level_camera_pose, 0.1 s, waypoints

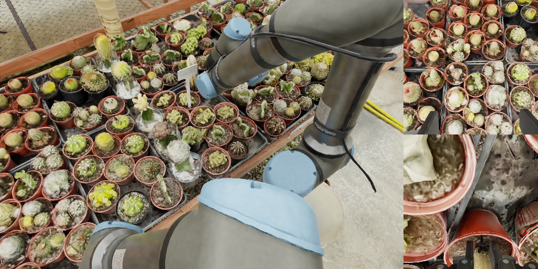R 9 701 719, -32 93 19, -52 0 -85, 21. L -494 340 195, -29 88 38, 81 1 59, 88. Camera 789, 0 83 56, 100 0 0
R502675430468593519448500415021 L377585299471588538581501559088

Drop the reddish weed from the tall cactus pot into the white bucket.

R502677430468593519448500415021
